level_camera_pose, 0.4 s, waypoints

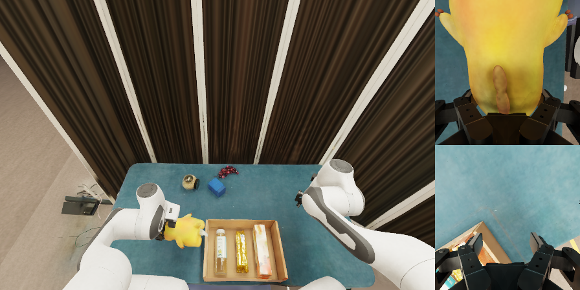R 407 846 389, 0 100 0, 85 0 -53, 66. L -242 923 333, 0 100 -3, -10 -3 -99, 74. Camera 1120, 0 73 68, 100 0 0
R602712347500600500585500447066 L440731333500600497490497401074

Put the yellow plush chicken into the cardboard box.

L481731326500600499493499400034
